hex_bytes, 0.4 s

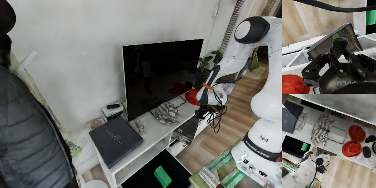R 514 668 732, -3 100 5, -92 -1 -39, 37. Camera 1222, 1 52 85, 100 -2 0

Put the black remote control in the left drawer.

8E8AC08147F981378CFFF
